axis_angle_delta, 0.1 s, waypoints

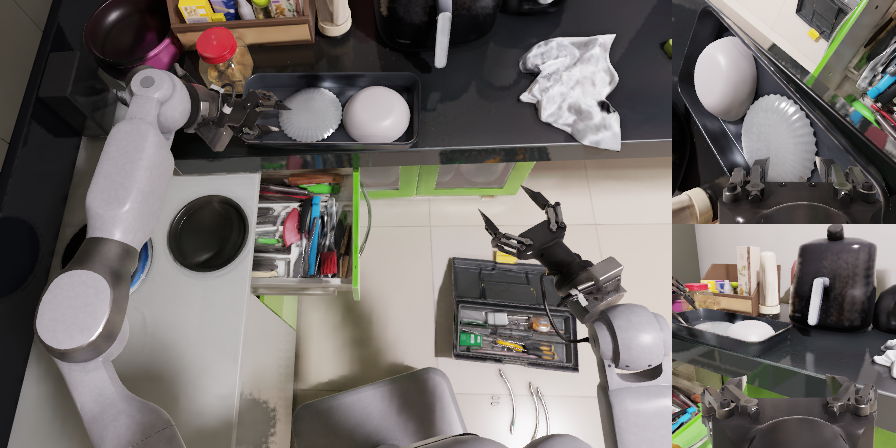R 423 -340 192, 95 21 -25, 23 -97 3, 88. L 738 5 163, 23 -57 -79, -30 73 -62, 52. Camera 146 -37 1004, 37 -1 -93, -26 -96 -10

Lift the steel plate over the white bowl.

left position: -1.0 2.2 2.3; rotation: 0.88 0.28 -0.39 0.8
